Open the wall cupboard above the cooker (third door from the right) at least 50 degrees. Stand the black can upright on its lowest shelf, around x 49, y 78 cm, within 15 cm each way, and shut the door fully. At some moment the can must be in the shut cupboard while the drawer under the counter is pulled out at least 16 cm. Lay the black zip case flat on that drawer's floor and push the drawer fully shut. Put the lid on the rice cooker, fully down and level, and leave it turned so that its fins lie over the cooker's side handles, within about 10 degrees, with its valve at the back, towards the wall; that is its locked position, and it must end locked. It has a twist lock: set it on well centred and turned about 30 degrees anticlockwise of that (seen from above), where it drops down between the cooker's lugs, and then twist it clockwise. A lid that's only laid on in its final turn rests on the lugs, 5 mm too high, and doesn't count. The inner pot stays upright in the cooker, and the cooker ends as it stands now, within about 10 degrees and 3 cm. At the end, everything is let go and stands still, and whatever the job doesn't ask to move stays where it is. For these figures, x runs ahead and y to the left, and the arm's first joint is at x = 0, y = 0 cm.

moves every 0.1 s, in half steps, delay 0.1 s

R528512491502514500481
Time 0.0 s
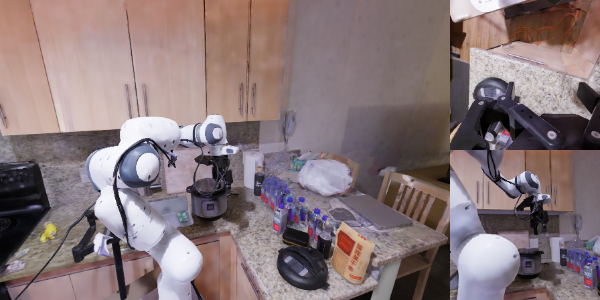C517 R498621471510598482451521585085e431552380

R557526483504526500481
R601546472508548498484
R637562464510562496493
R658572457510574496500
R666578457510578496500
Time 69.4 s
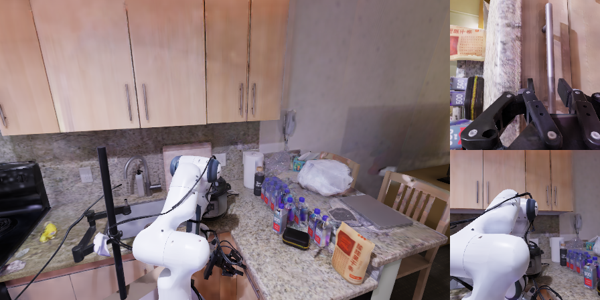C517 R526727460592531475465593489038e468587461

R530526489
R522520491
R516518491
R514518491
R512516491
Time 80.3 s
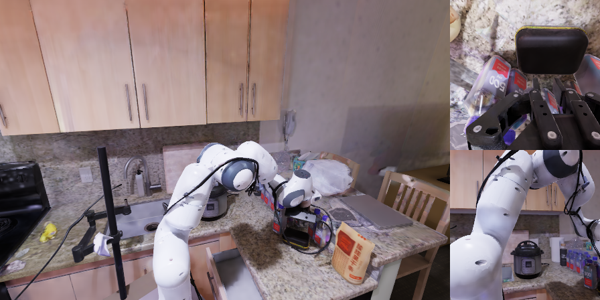C517 R600675486518594529413501550024e499563411

R489500528506500500500
R489500527506502500500
R491500522
R493502514
R494502506
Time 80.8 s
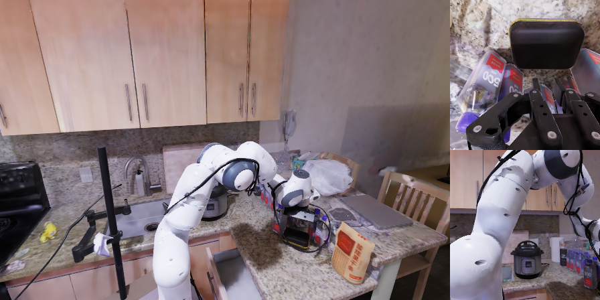C517 R600675490518593532413500550024e499563411

R496502502
hold
hold
R498500496
R498500494
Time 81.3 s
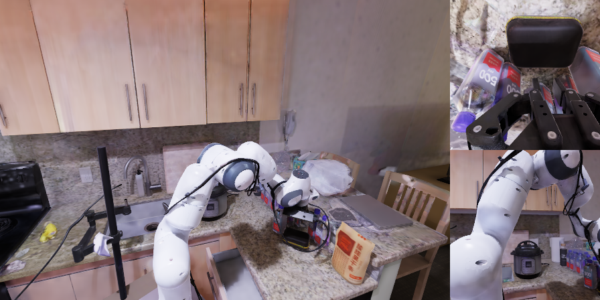C517 R599675491519593532413500550024e499564412

R500500494
R498500496
hold
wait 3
R500496498
R513514519500502500528
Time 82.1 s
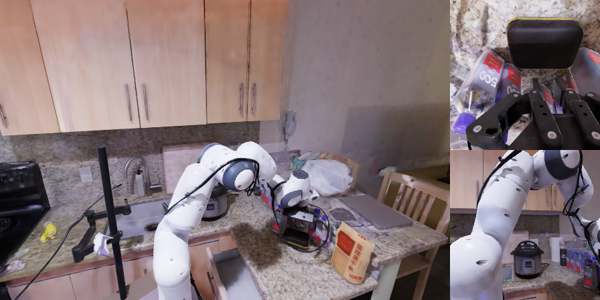C517 R599676491519593532414500550024e500564412

R526530543500502500528
R543554574500504500525
R562574597500504500516
R564594589500504500508
R561606573
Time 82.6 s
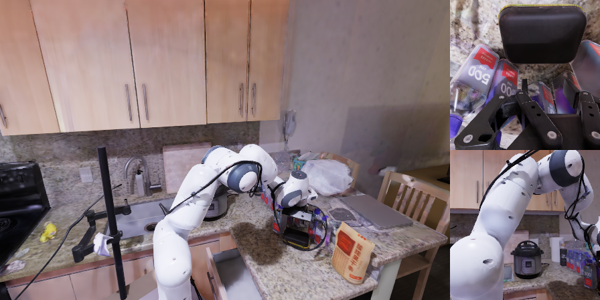C517 R601680499519593532414500551052e503568416

R550608544
R539600522
R522570501500496498500
R505542486500492498500
R487518471500474498500
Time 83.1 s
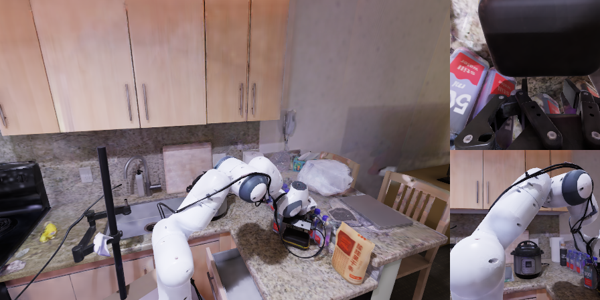C517 R605697504519593532415499552052e512579422

R468504459500456500500
R455502444500444500500
R447498430500436500500
R447496428498436502500
R447494434498438502500
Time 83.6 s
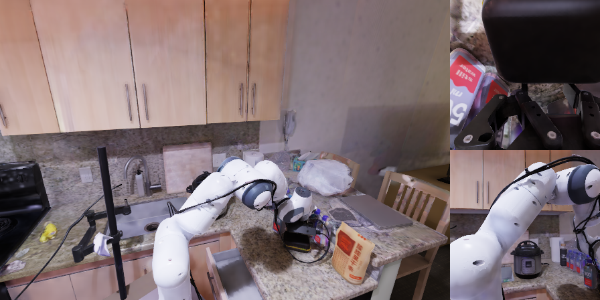C517 R601700498512592537404501529053e515579414

R458492448498452504500
R466492461498466502500
R475490475498478502500
R479490487496486502500
R484478493496490504500
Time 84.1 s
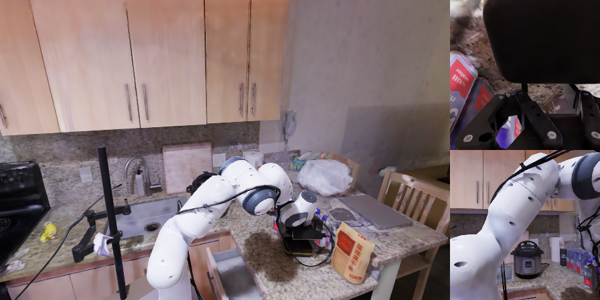C517 R596700491504592539400501507053e516577405

R488466497496492504500
R492430498498494502500
R494400498498498502500
R491400488496520504500
R489414476496544506500
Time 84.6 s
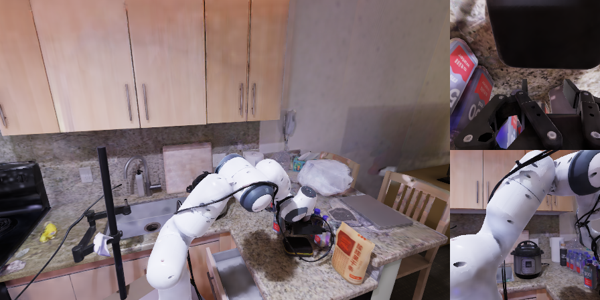C517 R596692492504592538400502506053e513573405

R483442469496560508500
R478464463494568508500
R482476463496572506500
R482478465496574504500
R484476465496574502500
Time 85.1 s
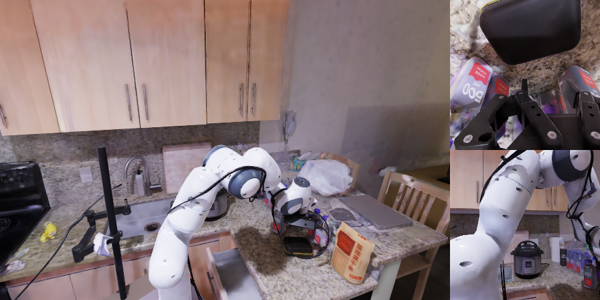C517 R594683488513593534409498542053e503565407

R486476465496574502500
R486476465496574502500
R486476465496574502500
R486478465494574502500
R486480465494574500500
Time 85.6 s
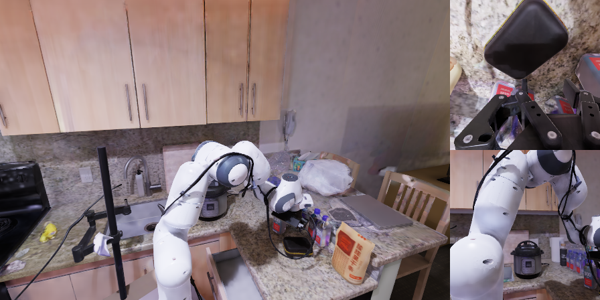C517 R593680483526594521442497581053e493560413

R486482465496574502500
R484484463494574504500
R484484463494572506500
R486484463492568504500
R489486468492554504500
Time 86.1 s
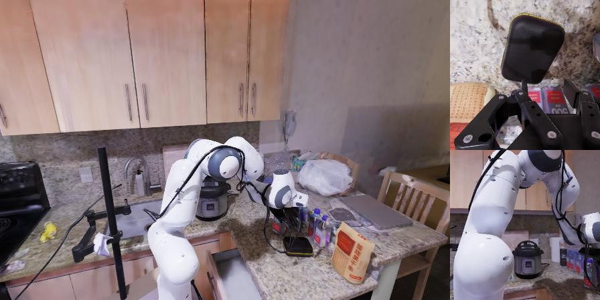C517 R591677479531594510480497598053e488558415

R493488472492544504500
R499492478492528502500
R503494482492516502500
R503496486492508500500
R503496488492504502500
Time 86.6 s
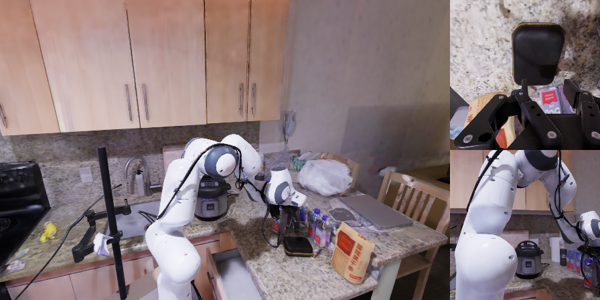C517 R590676476531595503502496600053e485557416

R504496490492502502500
R504498490492502502500
R504496494492502500500
R502498496
hold
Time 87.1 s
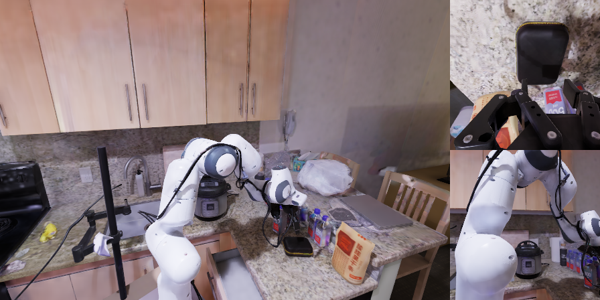C517 R590675475531595500503499600053e485557416

hold
R500504502
R500504502
R500504502
R500504502
R500504502
R500504502
R502504502
R530516501500500500508
R560528499500502500508
R604544499502504500506
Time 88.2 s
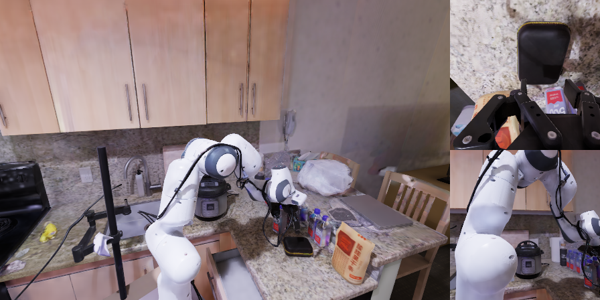C517 R591676475531595499503500600058e487558416

R636558496
R650574497502502502500
R652584501502502502500
R616594507
R579600511
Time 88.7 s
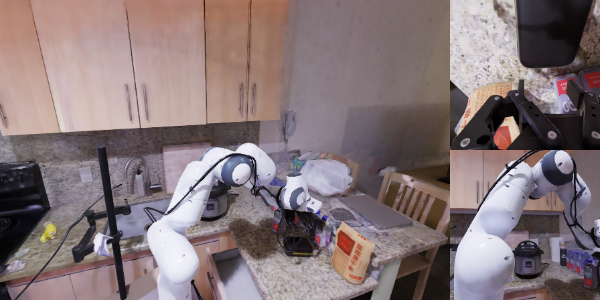C517 R611686472531595497508501600060e500568422

R541596514
R519588515504496500500
R491556514506496498500
R469528515506496498500
R443506515506494496500
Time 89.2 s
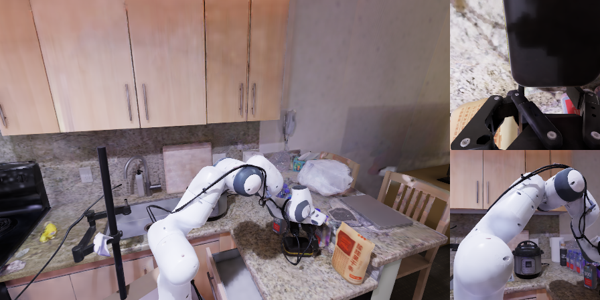C517 R615703473529596496507503600060e508579427

R418496512506494496500
R398490502504496498500
R386484495
R381480491
R381480487
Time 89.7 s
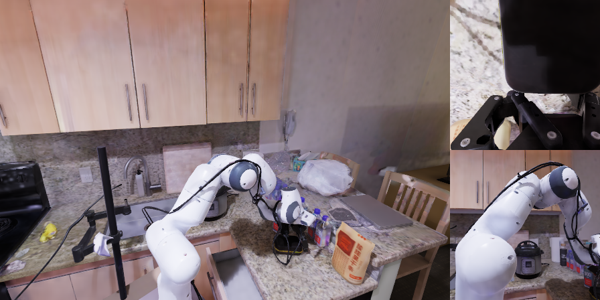C517 R602705477529596497505502600060e504575429

R381480485
R381482485
R381482487506498498500
R381482487506498498500
R381482489506500498500
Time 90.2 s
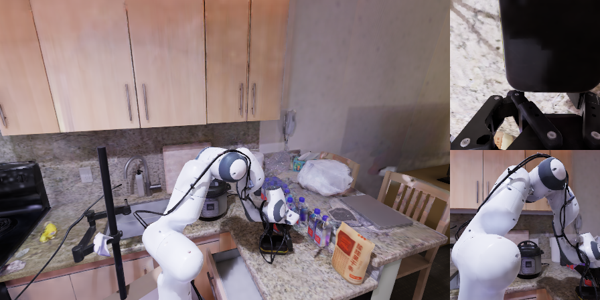C517 R583705478530595496504503600060e494568429

R381482489506500498500
R381484489506500500500
R381484491506500500500
R385484491508500500500
R388484493508500500500
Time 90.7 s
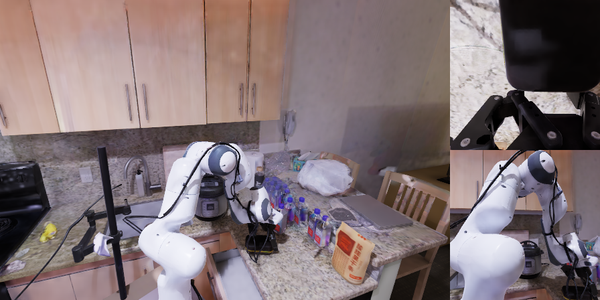C517 R564705478531595495504504600060e484562428

R402484492508500502500
R416484492508500502500
R438486493508500502500
R454486492508500502500
R472488491508500502500
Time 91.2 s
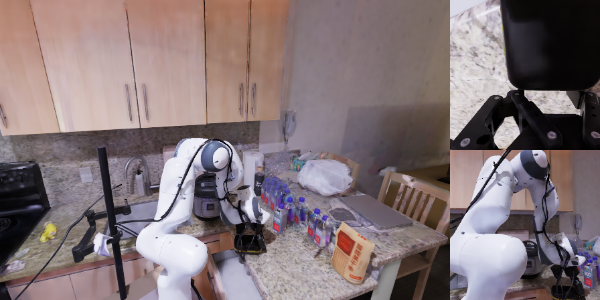C517 R551704478531595496504503600060e478558425

R484488493506498502500
R492474494506498502500
R494462494506498502500
R496424494506496502500
R498392490504496502500
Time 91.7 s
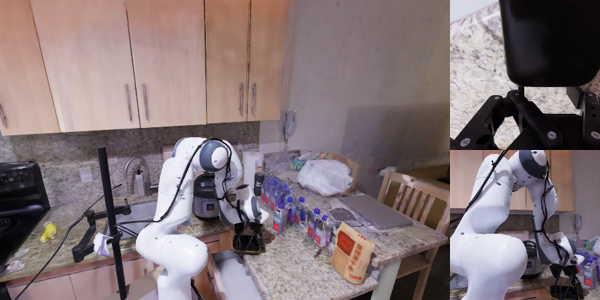C517 R550702479532595497505502600060e476557423

R481386487492474500500
R461390488482452499500
R439418487472432497500
R427442485466422495500
R423458483462416496500
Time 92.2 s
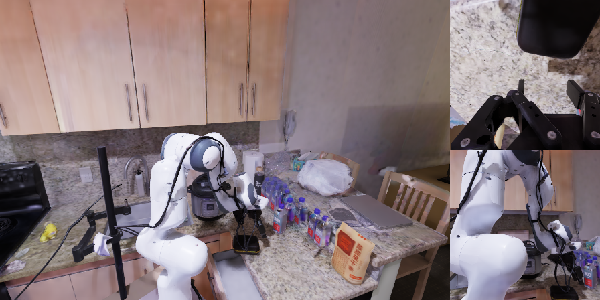C517 R548686479536593495483511598060e470551412

R423466485460412496500
R427466485460412496500
R429464487460410494500
R429464485460410494500
R427462485460410494500
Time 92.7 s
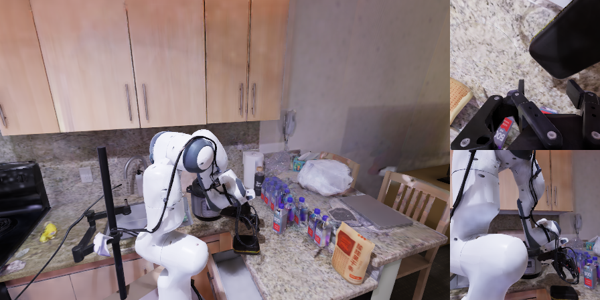C517 R537680480544590492439536570060e464549404

R427464485460410494500
R427464485460410492500
R401490486459424478500
R377516485462436464500
R361544488472458453500
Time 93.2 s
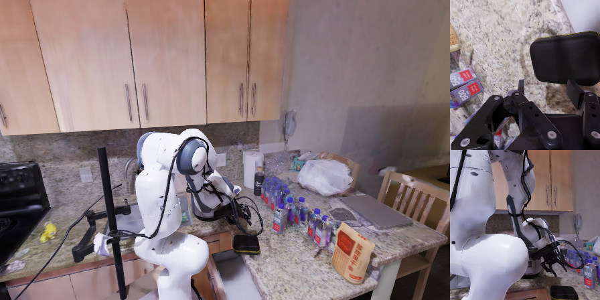C517 R525676480555583495419555520060e459548398

R363560490484476449500
R391558491492490458500
R420554496497496468500
R458540496497498482500
R484526497498500492500
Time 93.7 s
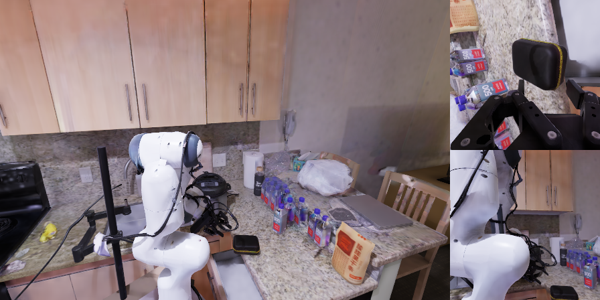C517 R502684479578563498437578503060e454548406

R498516498
R500508498
R500506496
R498508494
R498508494
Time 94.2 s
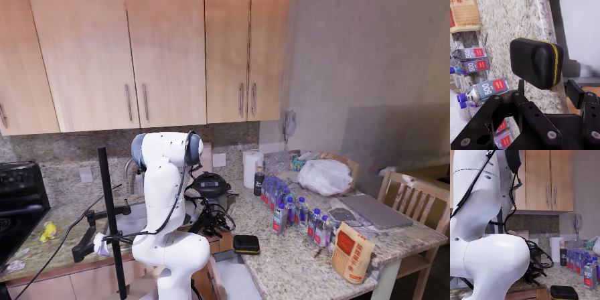C517 R502685480579561498439579504060e454549409

R498508494
R500506496
R500502496
hold
hold
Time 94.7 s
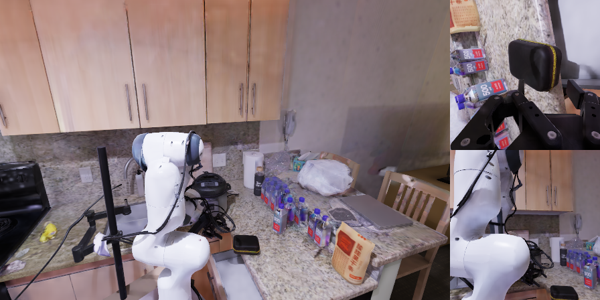C517 R502686479579562497438579503060e454549411

hold
R500516502497502488525
R502534506497504476525
R503560514498504460522
R497582524498504450513
R503592526498502450505
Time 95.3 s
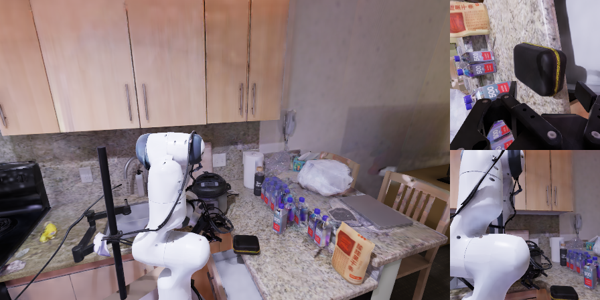C517 R503689478587549495451587503085e454554422

R509596526498502456500
R527580521499502466500
R543562516499500476500
R557536514501500484500
R566514509502500490500
